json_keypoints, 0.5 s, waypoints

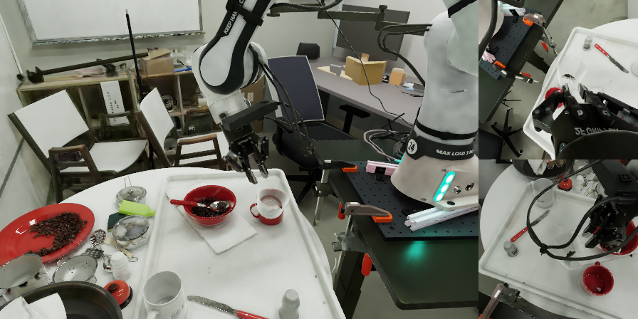R 397 -55 209, -39 33 -86, 85 50 -20, 27. Camera 469 560 626, -3 -86 -51, -100 4 0
{"arm": {"points": [444.1, -94.6, 312.2, 377.4, -66.7, 213.6, 416.8, -43.6, 204.5]}}

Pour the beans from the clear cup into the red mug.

{"arm": {"points": [388.2, -124.9, 342.8, 353.5, -109.9, 228.5, 373.0, -107.7, 224.6]}}
